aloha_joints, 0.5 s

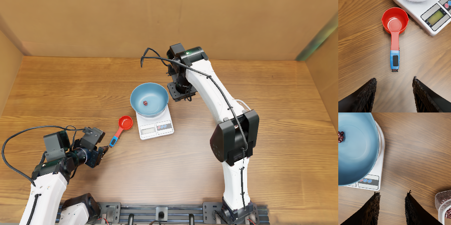R joints 24 126 123 -83 -1 1, 412 -67 160, 11 5 -99, 40 -91 0, 30. L joints 18 54 24 -31 28 39, 231 242 86, 55 -31 -77, -48 -88 0, 51. Camera 13 -18 799, 46 -1 -89, 0 -100 1
[0.319, 0.936, 0.420, -0.541, 0.481, 0.687, 0.54, 0.425, 2.191, 2.150, -1.447, -0.012, 0.024, 0.32]

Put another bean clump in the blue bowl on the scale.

[0.319, 0.936, 0.420, -0.541, 0.481, 0.687, 0.53, 0.104, 2.050, 1.956, -1.528, -0.014, 0.031, 0.32]
